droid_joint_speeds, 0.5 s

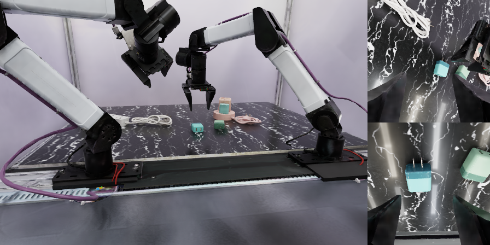R joints 43 130 120 -74 7 41, 322 -4 92, 16 -2 -99, 2 -100 2, 65. L joints -62 50 50 -51 -53 -82, 205 165 219, 88 4 -47, 32 -78 54, 59. Camera -484 163 282, 95 -12 -30, -13 -99 0

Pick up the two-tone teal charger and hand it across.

[0.03, 0.01, -0.10, 0.09, -0.02, 0.01, 0.25, 0.00, 0.00, 0.00, 0.00, 0.00, 0.00, 0.32]
